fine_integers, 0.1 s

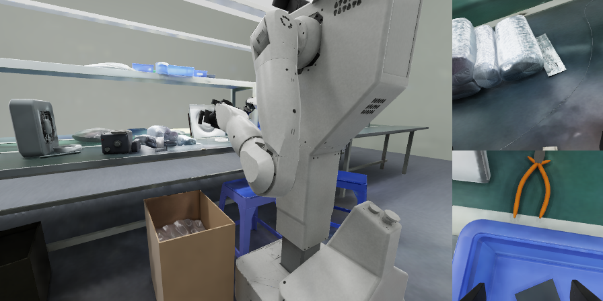R 836 -196 108, 62 9 -78, 14 -99 1, 52. L 443 259 144, 94 3 -35, -8 -95 -30, 90. Camera -498 652 206, 86 -47 -20, -48 -88 0
83596,-19636,10818,-29185,-2143,-10201,5200,44276,25906,14418,-23999,3523,-16660,8970

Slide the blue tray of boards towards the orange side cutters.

83641,-15115,9964,-29224,-1334,-10199,5191,44276,25906,14418,-23999,3523,-16660,8944
